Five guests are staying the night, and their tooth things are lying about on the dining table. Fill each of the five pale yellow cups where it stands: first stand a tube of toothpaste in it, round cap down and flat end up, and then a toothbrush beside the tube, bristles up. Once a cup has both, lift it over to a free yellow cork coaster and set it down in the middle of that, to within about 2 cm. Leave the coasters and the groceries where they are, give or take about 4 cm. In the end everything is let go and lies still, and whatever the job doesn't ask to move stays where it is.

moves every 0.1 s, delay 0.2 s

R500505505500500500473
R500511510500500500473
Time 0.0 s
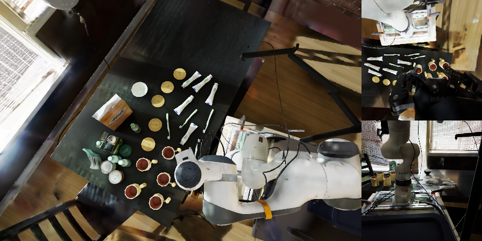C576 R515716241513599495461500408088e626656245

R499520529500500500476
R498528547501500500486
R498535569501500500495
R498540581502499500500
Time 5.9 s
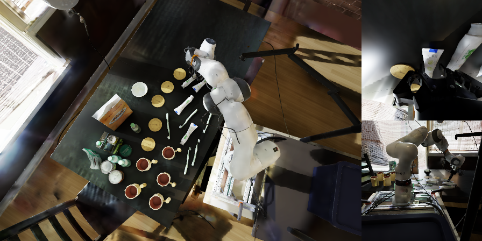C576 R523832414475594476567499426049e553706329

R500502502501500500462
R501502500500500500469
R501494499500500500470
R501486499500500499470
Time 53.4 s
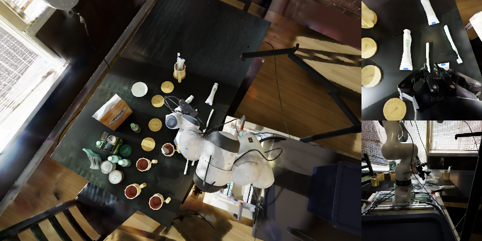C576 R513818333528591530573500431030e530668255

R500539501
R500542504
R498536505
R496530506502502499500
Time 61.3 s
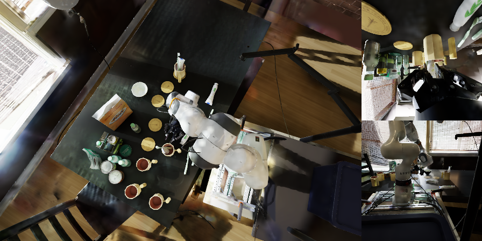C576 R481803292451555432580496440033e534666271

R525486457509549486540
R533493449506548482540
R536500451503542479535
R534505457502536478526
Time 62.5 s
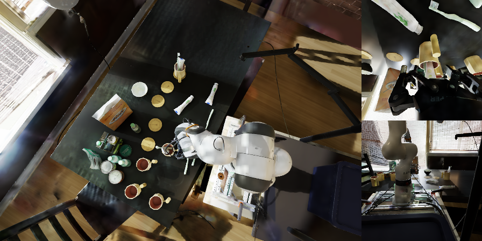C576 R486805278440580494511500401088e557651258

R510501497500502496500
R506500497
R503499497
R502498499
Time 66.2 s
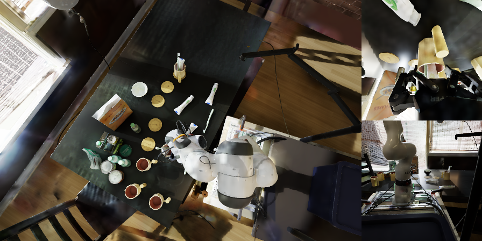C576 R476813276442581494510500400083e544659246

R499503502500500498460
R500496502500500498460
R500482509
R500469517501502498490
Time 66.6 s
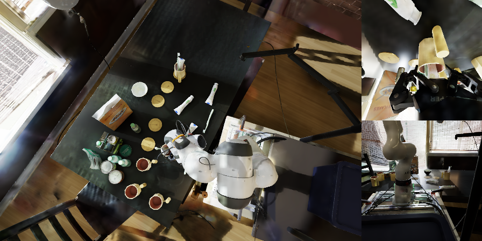C576 R475813276442581494510500401083e544659245

R499462539500507500490
R496457555499513502490
R495459574498522504490
R496463587498530504490
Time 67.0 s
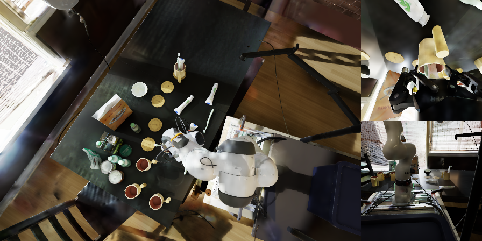C576 R476809285446584498506502400083e545657248

R496469594499535504490
R495475596499536503490
R494482596499535502490
R494490598500533501490
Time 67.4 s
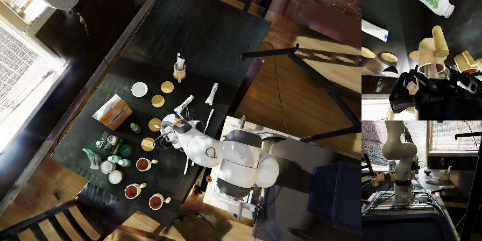C576 R475800313446583515474500404083e545657255

R494499599500528500490e459529516
R493507599500524499490
R493511599500518499490
R493513599501514499490
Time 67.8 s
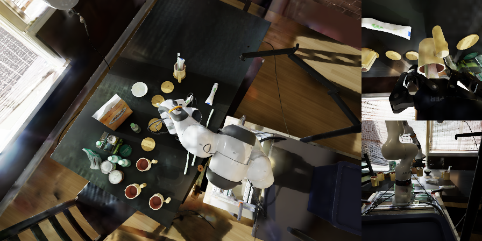C576 R474796342451582530446499416083e538662260

R493512600500510500490
R492511601500508501490
R491514597499506501490
R490517593499504502490
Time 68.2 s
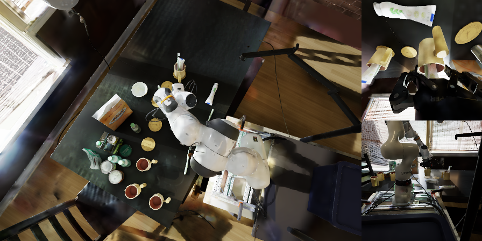C576 R474799371457583537436502423083e528672270

R490523574499502502490
R490527558
R491527537
R491523523
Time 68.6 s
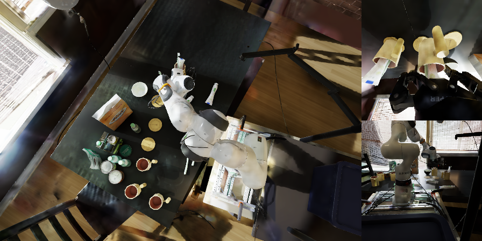C576 R474805395459583538434502425083e521685281

R491514513
R492506509499501504490
R493499508499501505490
R494496507499501505490
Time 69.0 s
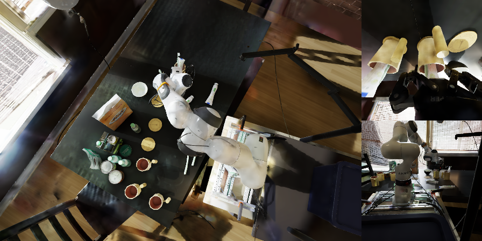C576 R473812398460584538434503425083e518691285

R496496507499501505490
R496496506499501505490
R496496506499501505490
R497496506499501504490
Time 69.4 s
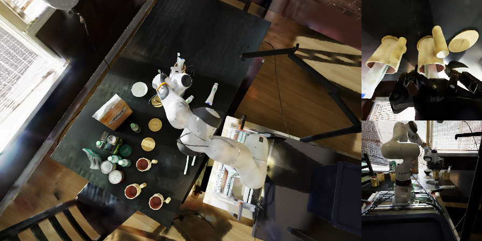C576 R472812398460583538434503425083e518692285

R498496504
R498496501
R498497498
R498497496
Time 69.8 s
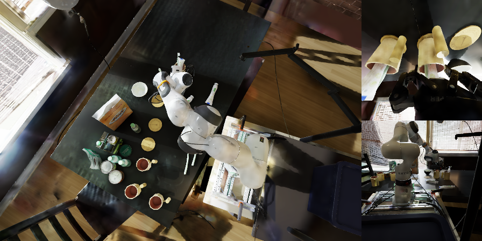C576 R472811401458582538433500426083e519692287

R499498496
R500497497
R501497498
R502497498
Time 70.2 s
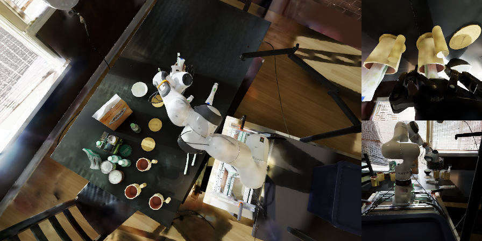C576 R471811400457582538433500426083e519692287

R502499498
R503500498
R504501498
R503501498
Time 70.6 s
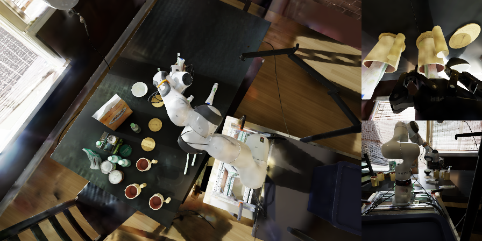C576 R471810400457582538434500425083e519692287

R502500498
hold
hold
hold
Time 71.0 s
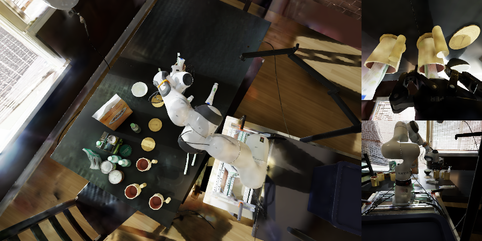C576 R472811400457582538433500425083e519691287

hold
hold
hold
hold
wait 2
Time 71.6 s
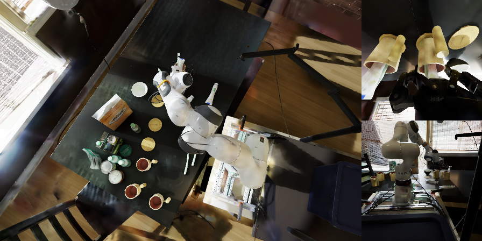C576 R472811399457582537434500425083e519691287

R502501501
R502502501
R502504501
R501505502
R501505502
R500504502
R500504502501500500514
R500504502501500500506
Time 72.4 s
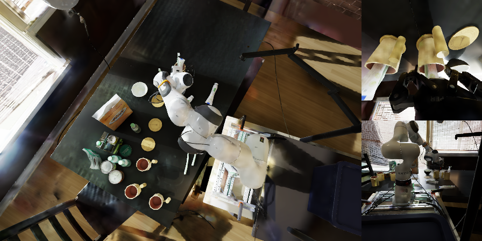C576 R472811399457582538433500425083e519691287

R500498502500500500506
R500492502
R501485501
R503480499
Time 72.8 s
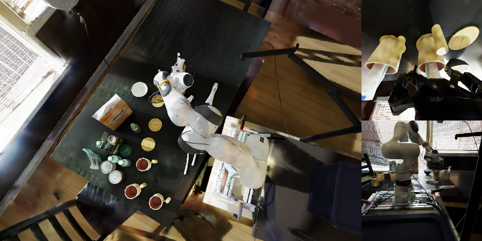C576 R472811399457582538433499425088e520690287

R508474487499499497500
R512471475498498496500
R515474456495493488500
R517478441492487480500
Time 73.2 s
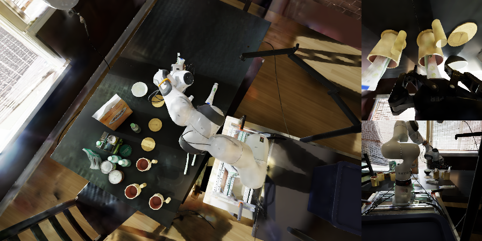C576 R472804399456581538435501424088e522686284

R519484430488479473473
R520489424486473469473
R525496426487468469476
R530500433489464469486e512479474
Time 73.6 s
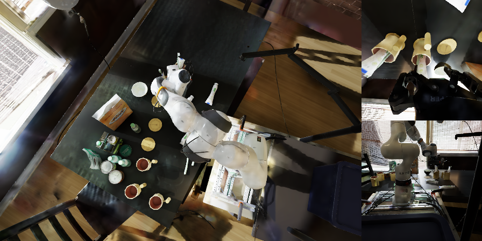C576 R474798382470592524455508411076e525677276

R537508447493461470495e509486483
R541514460496458472500
R545517473499455473500
R547519482502454474500
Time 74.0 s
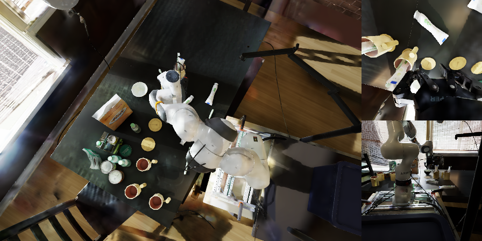C576 R481799364493599509498509400062e527672268

R547519487504453474500
R546519491506453474500
R543523496508460477500
R540527499509466479500
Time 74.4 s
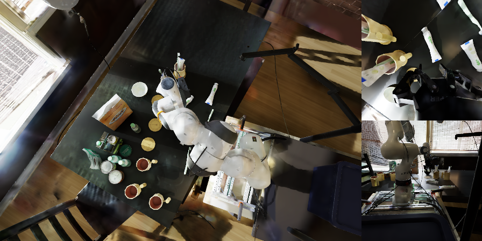C576 R493805358511599512547505412062e527672265

R531526504508478485500e486516493
R522524507506486489500e486516499
R513516509504493494500
R507508511503497496500
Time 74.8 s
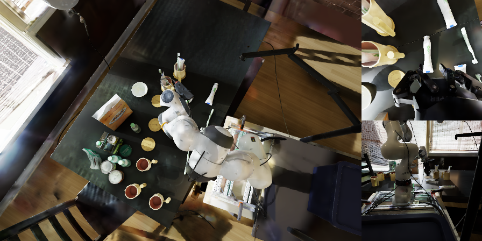C576 R502813355521595522570501429062e525674261

R505504512503499497500
R504502511502500498500
R503502511
R503502511
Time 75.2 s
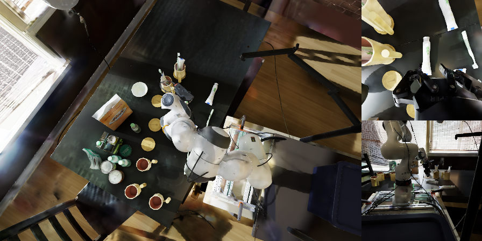C576 R503815355522595523572500431062e524675261

R502502509
R500502507
R498502504
R498501502
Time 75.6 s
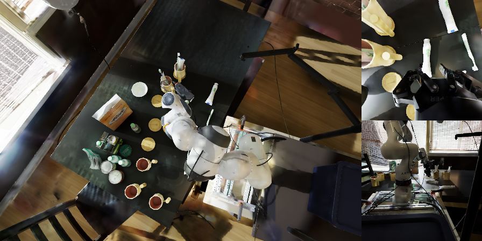C576 R504815357523594524573500432062e523676262

hold
hold
hold
hold
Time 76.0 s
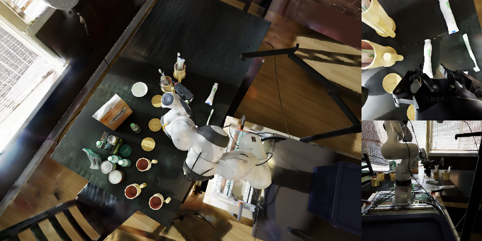C576 R503815358524594525572500431062e523676262

hold
R500509499
R500518499
R500536500
R501550502
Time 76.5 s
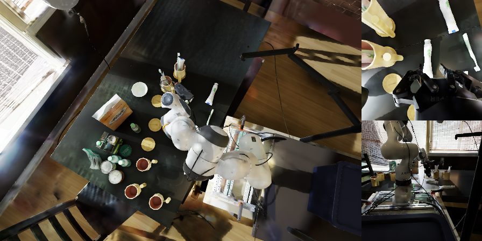C576 R503817357524594525572500431062e522678263

R501547504
R501540505
R499524505
R496512504
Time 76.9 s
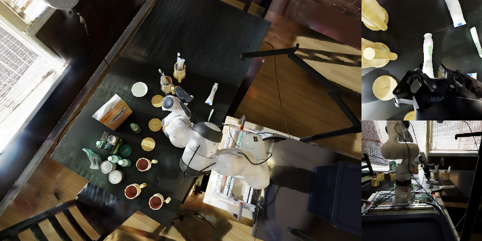C576 R504829356525594524573499431062e518684267

R495504503
R496501502
R497500501500502502460
R499501500500502502460
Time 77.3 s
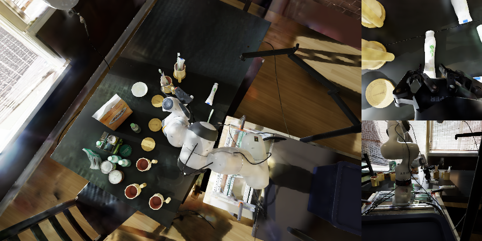C576 R504832357525593525573499431062e516687268

R499501500500501501460
R500501500500500501460
R500501500500499500462
R500501500500499500469
